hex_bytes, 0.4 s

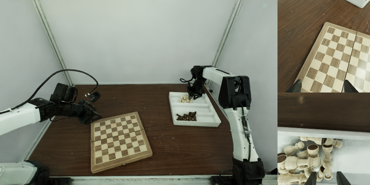R 368 613 690, -1 99 16, 100 0 1, 32. L -213 494 444, 59 67 44, 61 -2 -79, 60. Camera 656, 0 63 78, 100 1 0

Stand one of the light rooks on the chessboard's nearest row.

800800800800800800AD38008008008008008005CB
